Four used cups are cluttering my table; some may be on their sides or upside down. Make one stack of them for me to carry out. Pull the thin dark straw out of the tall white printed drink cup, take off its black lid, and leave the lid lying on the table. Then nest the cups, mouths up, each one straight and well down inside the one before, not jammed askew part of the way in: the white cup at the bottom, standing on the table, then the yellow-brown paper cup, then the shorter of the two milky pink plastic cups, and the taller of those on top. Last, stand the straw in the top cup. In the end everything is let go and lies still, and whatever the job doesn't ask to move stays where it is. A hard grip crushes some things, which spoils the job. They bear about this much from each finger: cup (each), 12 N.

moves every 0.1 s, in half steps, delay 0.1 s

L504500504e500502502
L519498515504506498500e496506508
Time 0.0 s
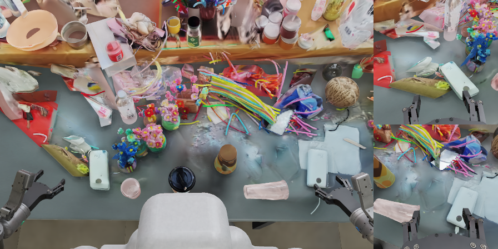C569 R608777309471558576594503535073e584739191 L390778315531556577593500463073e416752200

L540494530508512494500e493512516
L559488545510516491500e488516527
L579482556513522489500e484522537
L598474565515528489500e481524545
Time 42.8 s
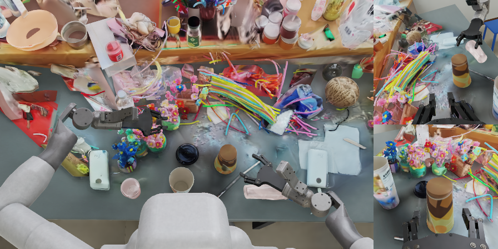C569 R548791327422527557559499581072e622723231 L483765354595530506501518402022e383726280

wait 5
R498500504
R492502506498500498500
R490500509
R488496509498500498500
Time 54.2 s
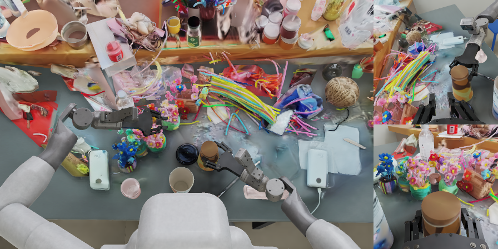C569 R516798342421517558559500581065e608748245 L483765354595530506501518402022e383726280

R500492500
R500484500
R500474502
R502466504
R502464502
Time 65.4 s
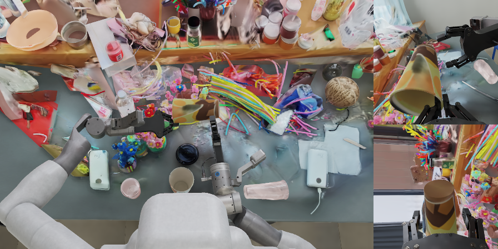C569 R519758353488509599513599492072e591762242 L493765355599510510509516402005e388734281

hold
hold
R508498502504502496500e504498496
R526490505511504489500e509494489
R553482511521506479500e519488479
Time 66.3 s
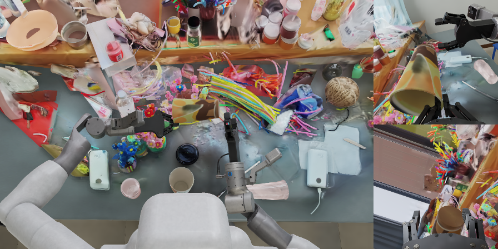C569 R533749354492485599541590517072e597757235 L493765355599510510509516402005e388734281

R545484473540490424500e548448455
R524508463535480414500e550440457
R505538450529470406500e550434459
R499574440522464401500e548428465
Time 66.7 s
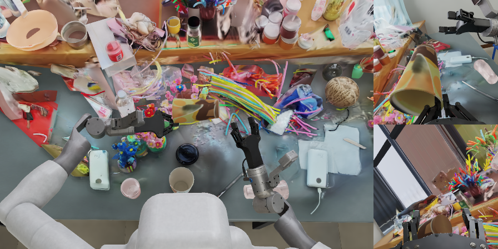C569 R539745348465467588577544547072e606747227 L493765355599510510509516402005e388734281

R502610432512458401500e547426475
R518640425502454400500e543424484
R543658417494452402500e540426492
R575660416487452407500e536428500
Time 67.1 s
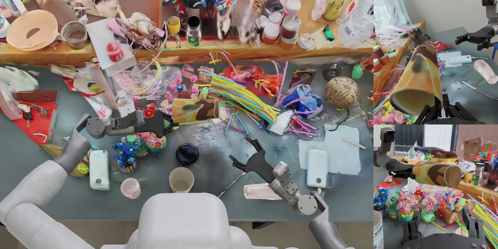C569 R539769332425501566565483574072e615732222 L493765355599510510509516402005e388734281

R603652416481456413500e531432508
R622632425481462419500e527440512
R628608433480466429500e521448515
R625580445481474441500e517456517
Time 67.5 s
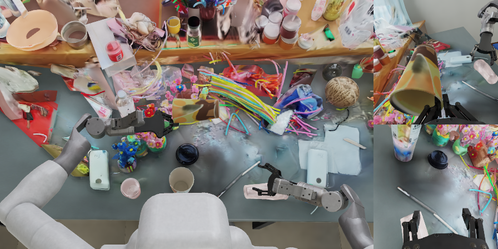C569 R560799315426556537519466592072e621720224 L493765355599510510509516402005e388734281

R612556460483480451500e513466515
R584536471486486465500e509476514
R549518485493492480500e505486510
R522508493498498492500e502494504
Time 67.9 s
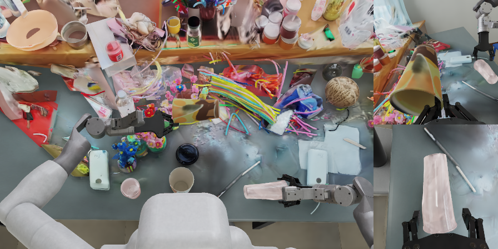C569 R579809307444580520497473596072e624713227 L493765355599510510509516402005e388734281

R506502498
hold
hold
hold
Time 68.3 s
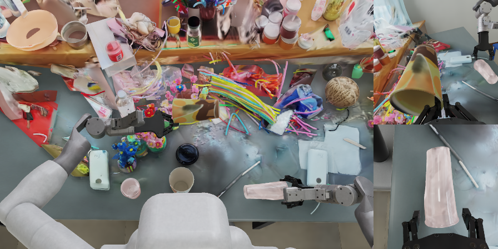C569 R581810306445581520496474596072e624713227 L493765355599510510509516402005e388734281

L506494496504502502500e500496502
L519480487516510505500e501490510
L537458476531520508500e503480522
L554438461545530509500e506468534
L563428442559540513500e508458540
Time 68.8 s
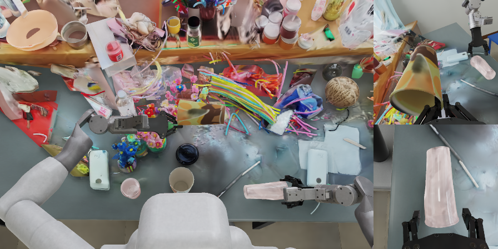C569 R581810307445581520496474596072e624712227 L498761350599514502497531405005e388731284

L562428428569548516500e508446544
L553434417575554520500e508434544
L541448410581558523500e508424542
L523464411586562527500e508416536
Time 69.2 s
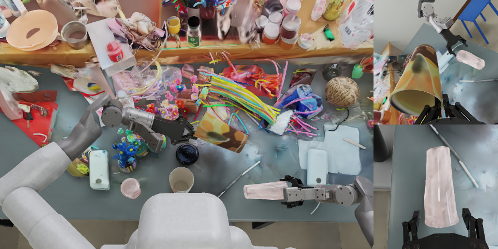C569 R581810307445581520496474596072e624712227 L508750335592533479461569439005e390720292

L503480418586564529500e510410529
L484494433586562533500e509406522
L465506450582560537500e509404512
L452508469576558538500e510406503
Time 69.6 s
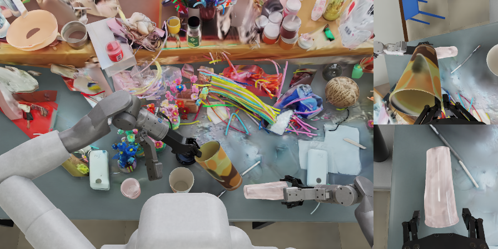C569 R581810307445581520496474596072e624712227 L507749320568569474431572511005e391702297

L443508489572554540500e510412495
L440502503564546538500e507420490
L443498511554538535500e507430486
L449496517544530530500e505442484
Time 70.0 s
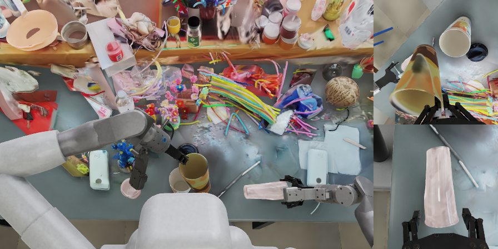C569 R581810307445581520496474596072e624712227 L495751319538592496430532564005e393686296

L461494514531522522500e503458486
L478492507519514513500e504474492
L492496502506506506500e502488496
hold
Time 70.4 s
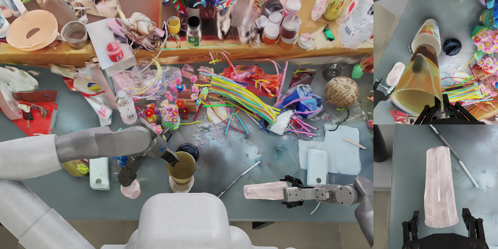C569 R581810307445581520496474596072e624712227 L488750321526596510437509577005e393678294

hold
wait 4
L502506498
L502512496502500504500
L502516494
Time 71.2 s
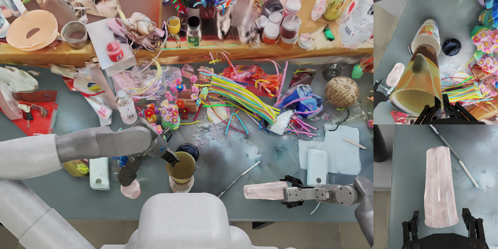C569 R581810307445581520496474596072e624712227 L488750321525596510437508578005e394678294

L500518492502500506500
L498522496
L500526496
L500528498
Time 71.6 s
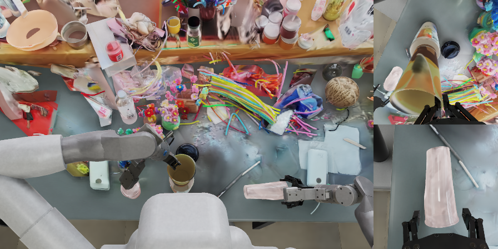C569 R581810307445581520496474596072e624712227 L488754321522597512437505578005e396678296

L500528496
L500528496e500504502
L500528496e502502502
L498528496
